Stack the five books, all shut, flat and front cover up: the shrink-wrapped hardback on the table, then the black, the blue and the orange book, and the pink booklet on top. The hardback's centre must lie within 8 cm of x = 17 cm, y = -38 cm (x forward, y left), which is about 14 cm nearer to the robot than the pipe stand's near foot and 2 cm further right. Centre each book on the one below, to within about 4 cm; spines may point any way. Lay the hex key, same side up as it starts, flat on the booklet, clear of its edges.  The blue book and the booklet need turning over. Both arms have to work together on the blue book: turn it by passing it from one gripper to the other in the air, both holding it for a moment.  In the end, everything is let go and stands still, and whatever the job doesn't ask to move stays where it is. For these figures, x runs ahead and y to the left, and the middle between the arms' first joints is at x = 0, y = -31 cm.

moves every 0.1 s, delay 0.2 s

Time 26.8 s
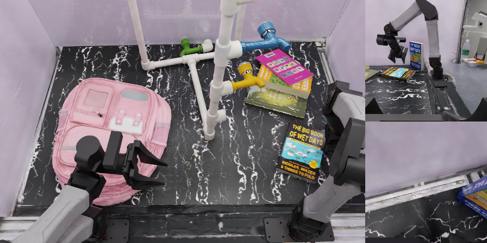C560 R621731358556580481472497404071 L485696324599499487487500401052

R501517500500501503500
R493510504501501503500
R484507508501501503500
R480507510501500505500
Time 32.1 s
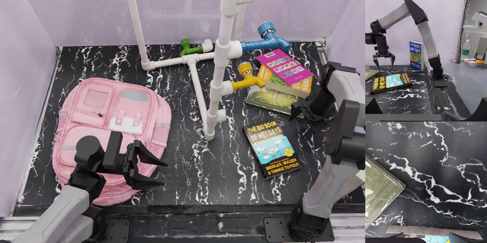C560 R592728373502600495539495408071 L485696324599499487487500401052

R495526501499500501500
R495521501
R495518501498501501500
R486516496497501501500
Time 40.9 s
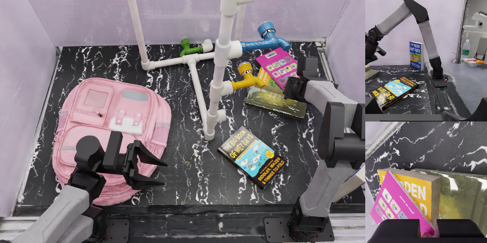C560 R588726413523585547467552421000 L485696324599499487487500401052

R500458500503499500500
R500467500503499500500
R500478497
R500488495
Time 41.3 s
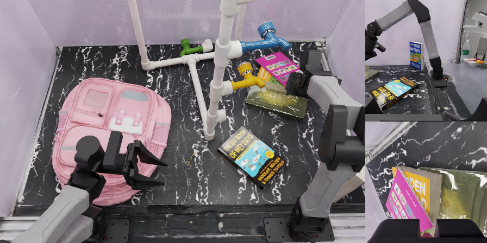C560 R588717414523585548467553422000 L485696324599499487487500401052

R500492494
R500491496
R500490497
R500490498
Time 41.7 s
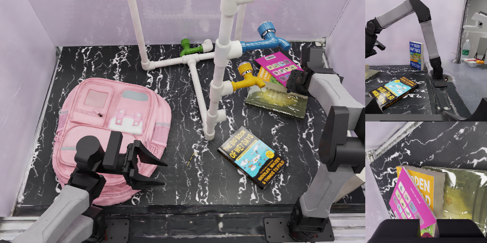C560 R588717414523585547467552421000 L485696324599499487487500401052

R500492499
R500497499
hold
R500503499
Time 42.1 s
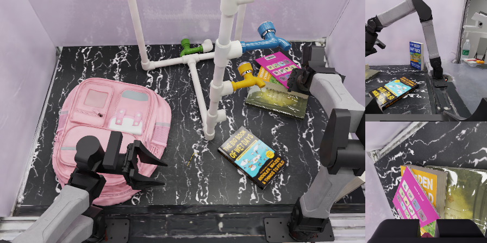C560 R588714413523584549468554422000 L485696324599499487487500401052

R500503499
R500503499
R500503499
R500503500
R500503499
R500503500
R500503500
R504505509
R507508519
R511509530
R515509538501500499500
R512516528
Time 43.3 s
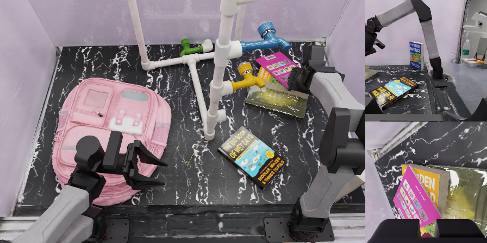C560 R589715417522584549469554422000 L485696324599499487487500401052

R508523517502501499500
R503525507500500500500
R502527502499500500500
R501529496495500501500
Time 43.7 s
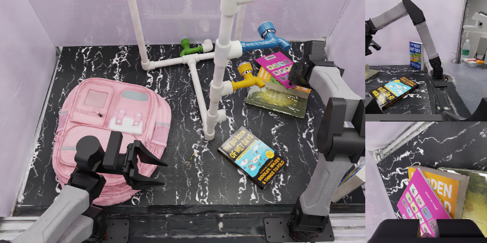C560 R591718423523584550469555423000 L485696324599499487487500401052

R500531491492500501500
R499533489491499501500
R499538486490499501500
R497534482491500501500
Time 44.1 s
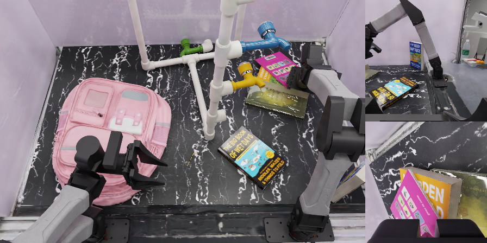C560 R591723421522585547469552421000 L485696324599499487487500401052

R496527480493500500500
R494523477494500500500
R494519473494501500500
R493519468492501500500
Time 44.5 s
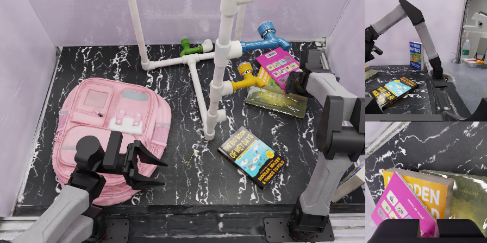C560 R590726419521586547469552420000 L485696324599499487487500401052

R491519465491501500500
R490519465491500500500
R490518466491500499500
R493511478495501499500
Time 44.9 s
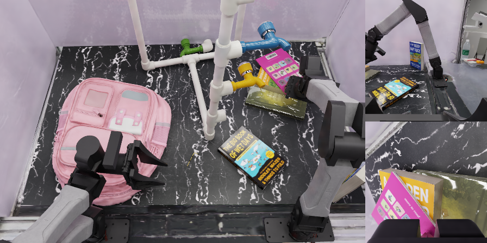C560 R589726413521585548468552421000 L485696324599499487487500401052

R497505490498501499500
R499497496
R501489499500502499500
R500482498499501499500
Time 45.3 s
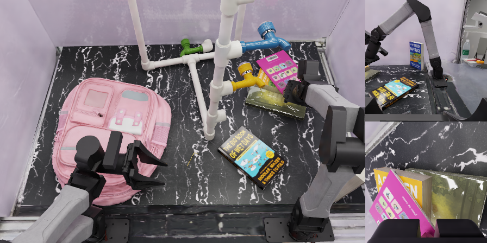C560 R587726410521585548468552421000 L485696324599499487487500401052

R500475497
R501465503501501499500
R501458507504501499500
R501467507504501499500
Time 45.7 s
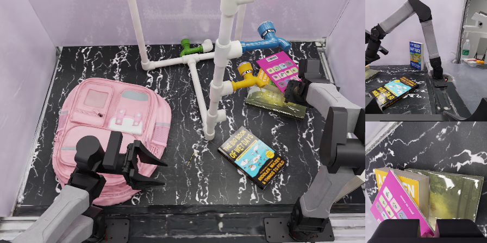C560 R587723409521586546468550420000 L485696324599499487487500401052

R501479503503501499500
R501490501
R501493501
R501493502
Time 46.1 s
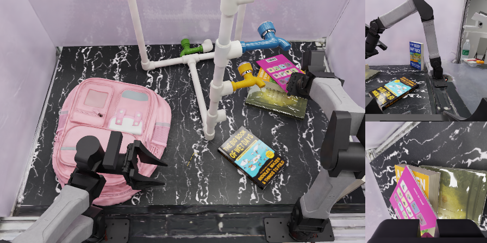C560 R587716411521585548468553421000 L485696324599499487487500401052

R501492503
R501492503
R501492504
R500493503
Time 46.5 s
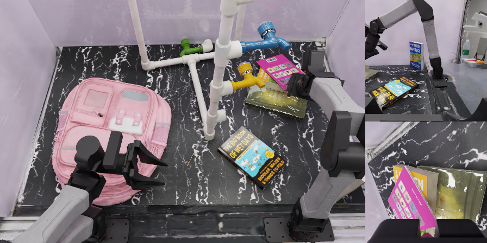C560 R587716410521585548468552421000 L485696324599499487487500401052

R500495502
R500497501
hold
hold
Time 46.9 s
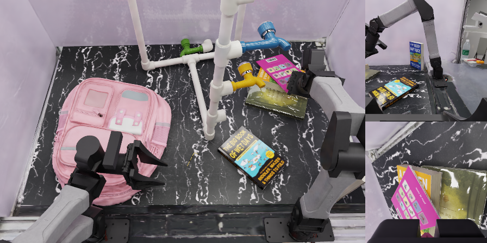C560 R588714411522584549468554422000 L485696324599499487487500401052

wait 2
R502486503517501494514
R504471506535502488510
R501470497544502485518
R500469494546502484500
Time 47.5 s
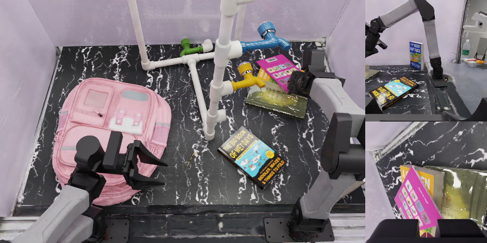C560 R588713409526578557470563428016 L485696324599499487487500401052

R501472498547502485513
R502472500547502485505
R502504499535501487511
R501537496523500488506
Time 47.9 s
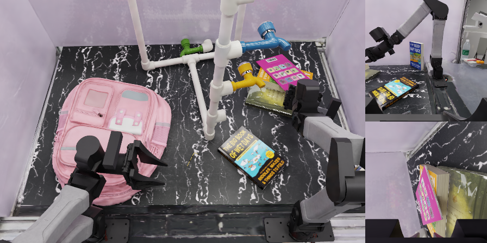C560 R586712404535548581479588457027 L485696324599499487487500401052

R501538496512499491500
R501517495508499494500
R501482502512500496500
R501477504512500497500
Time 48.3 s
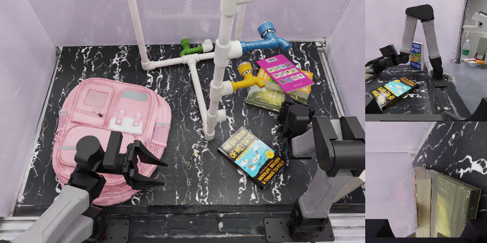C560 R586728402538537585487593465032 L485696324599499487487500401052

R501490500506500497500
R500498498502499498500
R500503497
R500508496
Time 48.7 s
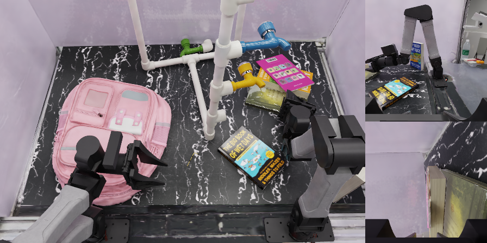C560 R587720404539526589489597477032 L485696324599499487487500401052

R500509497
R500508498
R500507499
R500507499
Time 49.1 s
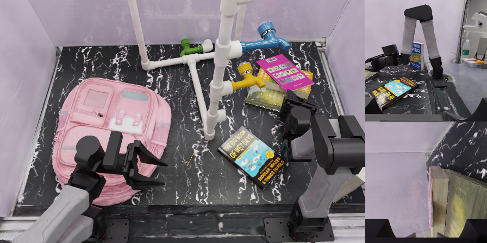C560 R587720404539525589490597477032 L485696324599499487487500401052

R499506499
R499504499
hold
hold
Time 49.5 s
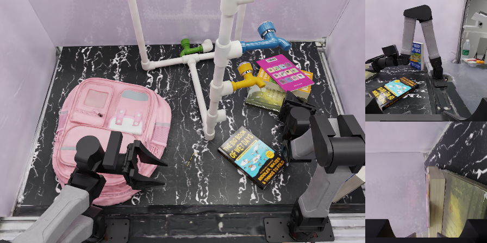C560 R587722403539527588490596475032 L485696324599499487487500401052

hold
R502502507
R504504514
R506505521
R509501526
R511498527502500500494
